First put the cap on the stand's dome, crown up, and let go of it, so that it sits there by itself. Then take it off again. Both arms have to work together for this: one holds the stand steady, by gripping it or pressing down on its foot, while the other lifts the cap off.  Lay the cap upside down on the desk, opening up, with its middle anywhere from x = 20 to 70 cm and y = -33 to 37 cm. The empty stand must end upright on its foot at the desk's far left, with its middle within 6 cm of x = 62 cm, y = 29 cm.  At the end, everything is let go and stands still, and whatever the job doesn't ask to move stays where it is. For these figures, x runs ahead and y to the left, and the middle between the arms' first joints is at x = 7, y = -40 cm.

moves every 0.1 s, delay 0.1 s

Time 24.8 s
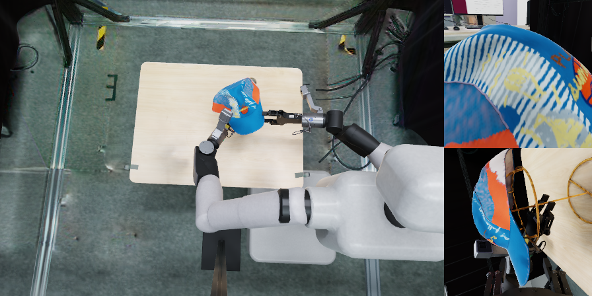C579 R544780333404526512523595480054e663748269 L520806354551533580585500447025e493732241

R520491497
R518493497
R513495498
R508496498
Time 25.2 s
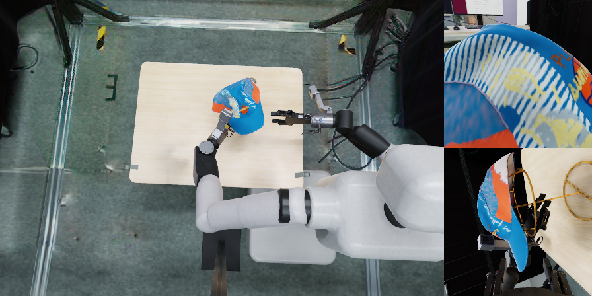C579 R551778332404526512524595481054e670748267 L520806354551533580585500447025e493732241

R503496498
R501497499
R500497500
R500497500
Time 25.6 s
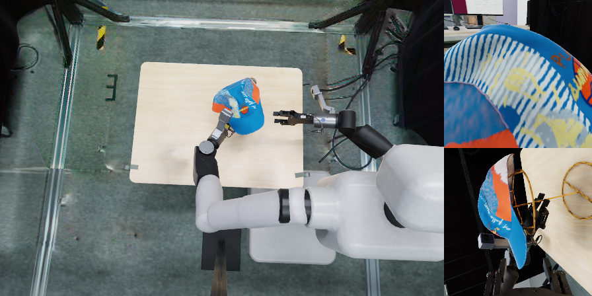C579 R553778332404526512524595481054e671748267 L520806354551533580585500447025e493732241

R500497500
R499497500
R499498499
hold
hold
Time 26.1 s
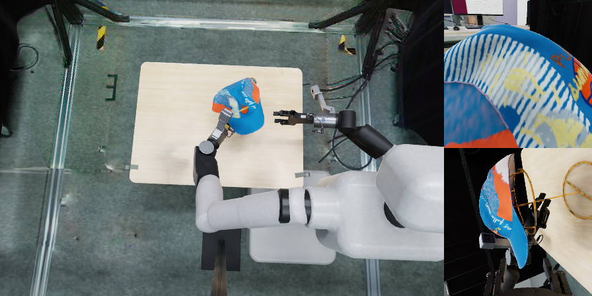C579 R553777332404526512523595481054e671748266 L520806354551533580585500447025e493732241

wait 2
R496501498501500503495
R493503497502501506495
R486508495503502509500
R480510493505502511500
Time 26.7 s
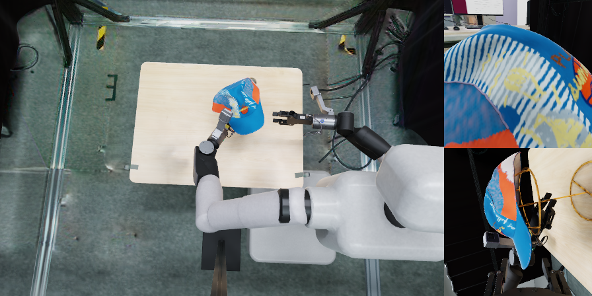C579 R551777332403519514516597484050e670748266 L520806354551533580585500447025e493732241

R477509494503501507500
R477507498500500503500
R480502502 L499500499
R484501503 L499499499
